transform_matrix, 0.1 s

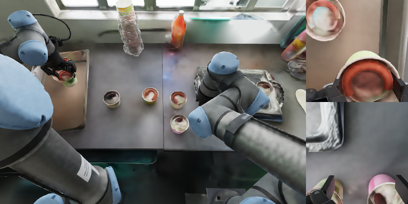R 398 -203 107, 0 0 -100, -100 10 0, 87. L 569 450 130, 0 0 -100, 17 -99 0, 69. Camera 76 -3 748, 49 1 -87, 1 -100 -1
right matrix: -0.097 -0.995 0.000 0.398 -0.995 0.097 0.000 -0.203 0.000 0.000 -1.000 0.107; gripper: 0.087
left matrix: 0.985 0.171 0.003 0.569 0.171 -0.985 -0.002 0.450 0.003 0.002 -1.000 0.130; gripper: 0.069

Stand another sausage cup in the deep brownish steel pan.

right matrix: -0.096 -0.995 -0.003 0.365 -0.995 0.096 0.000 -0.142 0.001 0.003 -1.000 0.099; gripper: 0.088
left matrix: 0.985 0.172 0.000 0.556 0.172 -0.985 -0.002 0.509 0.000 0.002 -1.000 0.109
